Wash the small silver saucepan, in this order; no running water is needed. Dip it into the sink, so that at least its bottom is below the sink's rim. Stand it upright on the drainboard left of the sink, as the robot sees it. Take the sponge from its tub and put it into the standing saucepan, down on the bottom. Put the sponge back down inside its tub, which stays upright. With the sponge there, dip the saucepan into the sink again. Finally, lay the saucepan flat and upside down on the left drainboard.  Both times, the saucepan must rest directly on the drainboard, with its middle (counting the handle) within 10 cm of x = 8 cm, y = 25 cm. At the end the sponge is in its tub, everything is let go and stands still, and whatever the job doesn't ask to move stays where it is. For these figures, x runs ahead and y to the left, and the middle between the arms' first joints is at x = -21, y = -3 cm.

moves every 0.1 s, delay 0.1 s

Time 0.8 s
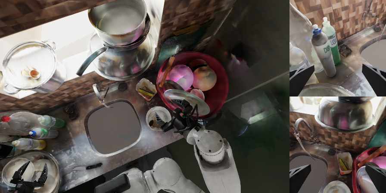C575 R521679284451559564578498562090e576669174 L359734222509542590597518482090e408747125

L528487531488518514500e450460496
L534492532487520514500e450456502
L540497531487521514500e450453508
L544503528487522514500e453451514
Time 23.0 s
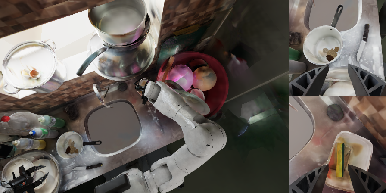C575 R501751325478594526535482592033e550647253 L369739211539585536546516413043e395644142

R500514523496498500500
R500521518496500499500
R501525514497502498500
R500527505495502498500
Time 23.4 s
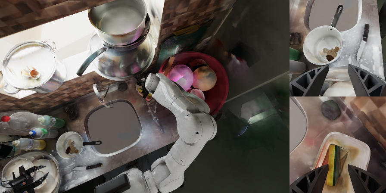C575 R501758332478595522534487593033e546651261 L369739211539585536546516413043e395644142

R499526501494502498500
R498526498493502498500
R498526497492503498500
R498522497493502499500
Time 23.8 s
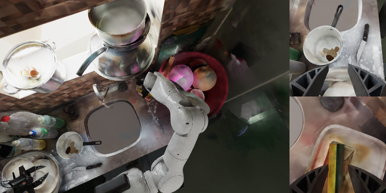C575 R501769332481597513537494593033e541657268 L369739211539585536546516413043e395644142

R498518498495502499500
R498514499496502499500
R498512499496501499500
R499506499498500499476
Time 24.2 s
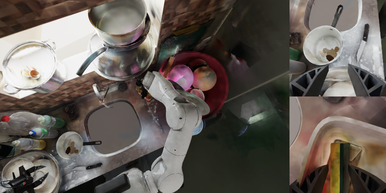C575 R501777331482598506539502592033e538662272 L369739211539585536546516413043e395644142

R499502500500500500476
R498499500500500500487
R498499499500500500493
R498499499500500500493
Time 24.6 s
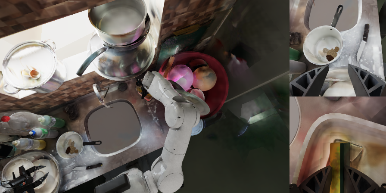C575 R501777331483598506539502592016e537663273 L369739211539585536546516413043e395644142

R499500499500500500493
R499492501502499500490
R500484502504498501490
R502475504508498501490
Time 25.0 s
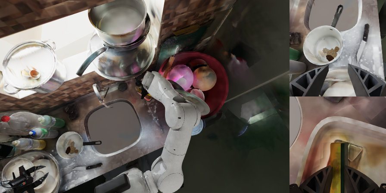C575 R500775331482598507538500592015e538661272 L369739211539585536546516413043e395644142

R503471504509498502490
R502469503508497502504
R503469503508497502500
R501470498507497502490
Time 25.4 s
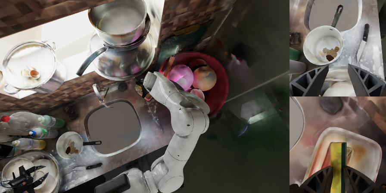C575 R501763333480596518535490593014e543654265 L369739211539585536546516413043e395644142

R500471493504497503490
R499471490503497503504
R499471490503497502500
R499475491502498502500
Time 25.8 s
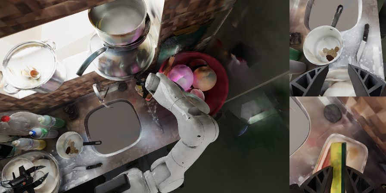C575 R500751330476594523531485594014e548649257 L369739211539585536546516413043e395644142

R500480493502498502500
R501490496
R501497499
hold
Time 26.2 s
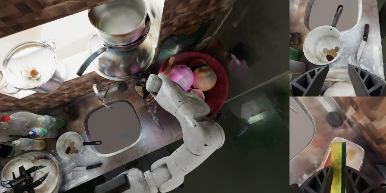C575 R500744328473593524529484594014e550646252 L369739211539585536546516413043e395644142

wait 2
R490498494500499501500e497498499
R461493475499495504500e489491494
R428489448498489507500e479483488
R413490421496485507500e472478481
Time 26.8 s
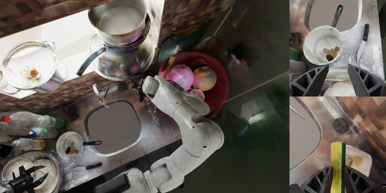C575 R489743321468592522526486596014e547643250 L369739211539585536546516413043e395644142

R419499400494485505500e467477476
R439510393493486501500e466479473
R465519398493489497500e468482473
R485521419495492495500e475487477
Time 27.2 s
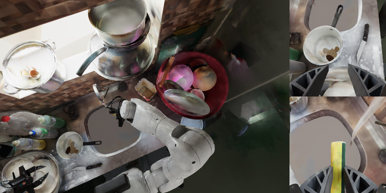C575 R460743282459591507509497600013e536635241 L369739211539585536546516413043e395644142

R498516450497495495500e484493486
R501508480499498497500e493497494
R500502496
hold
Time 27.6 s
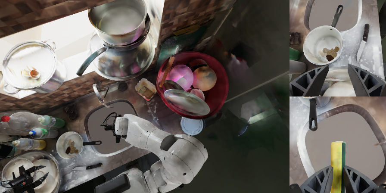C575 R457748265463593501503500600013e530632236 L369739211539585536546516413043e395644142

hold
hold
R497501502e497500502
R486501509503499498500e487502508
R468502516506498497500e474505516
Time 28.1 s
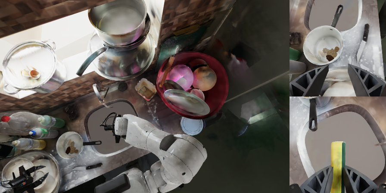C575 R456748265464593502503499600013e527633237 L369739211539585536546516413043e395644142

R449503516508496497500e462510523
R433504508507495498500e453517527
R419505495505494500500e448523528
R410505479502494502500e445530527
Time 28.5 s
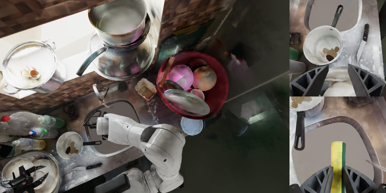C575 R435750271467594510498489599013e513638246 L369739211539585536546516413043e395644142

R409504462498494503500e447536524
R414501451495495504500e451539520
R425498447493497505500e457539515
R440496450491498505500e465535509
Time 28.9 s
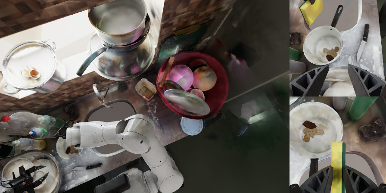C575 R397751254463593504492492599013e491653255 L369739211539585536546516413043e395644142

R457495460492499503500e475528505
R474496476495500502500e485518503
R489498489497500501500e494507501
R498499498
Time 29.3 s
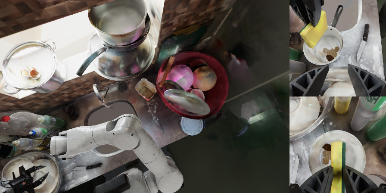C575 R386750243460592497491499600013e483661257 L369739211539585536546516413043e395644142

hold
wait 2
R498507500
R496514500500501498500
R495524501500502496500
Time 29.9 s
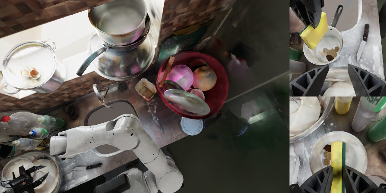C575 R385751242460592496491500600013e482663257 L369739211539585536546516413043e395644142

R494528501501503495500
R495530501501503495500
R494530499500502495500
R495528501500502496500
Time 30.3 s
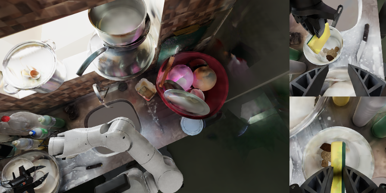C575 R383762243466594498495500600013e475669255 L369739211539585536546516413043e395644142

R495524500500502496500
R496519501501501497500
R497515500501501498500
R498513501e495513501
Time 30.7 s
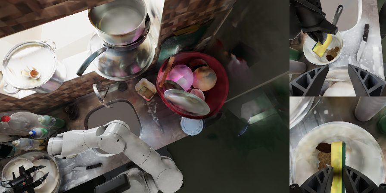C575 R381771243471596499497500600013e470675253 L369739211539585536546516413043e395644142

R498511501e497512502
R498508500499501499500
R499506500
R500504500
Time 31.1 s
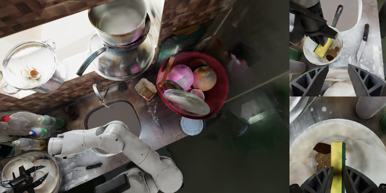C575 R380775243472596499498500600013e468679253 L369739211539585536546516413043e395644142

R500504500
R500505500
R500506500
R500507500
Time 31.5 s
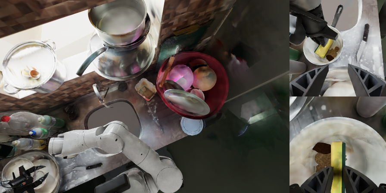C575 R380776243472596499499501600013e468680253 L369739211539585536546516413043e395644142

R500506500
R501504500501500499527
R502503500501499499527
R501502499500499500516
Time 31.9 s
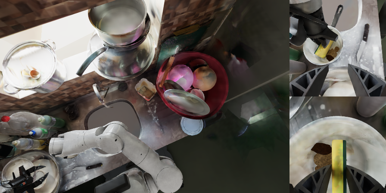C575 R380777243472596500498500600029e468681253 L369739211539585536546516413043e395644142

hold
hold
hold
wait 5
R500500500500500500470
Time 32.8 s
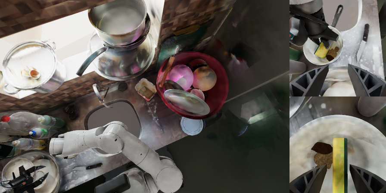C575 R380778243472596499498500600038e468681253 L369739211539585536546516413043e395644142

R500500500500500500470
R500500500500500500484
hold
hold
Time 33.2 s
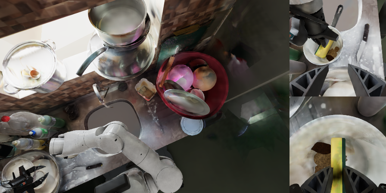C575 R380778243472596499498500600013e468681253 L369739211539585536546516413043e395644142

hold
R501493500500500501505
R502487500
R502476501500499503500
R503469500500498505500
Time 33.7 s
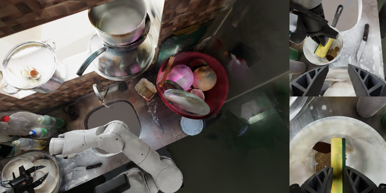C575 R381774243471596499497500600013e469678254 L369739211539585536546516413043e395644142

R504465500500497506500
R504466500500497505500
R504466500499497505500
R504466500499498505500
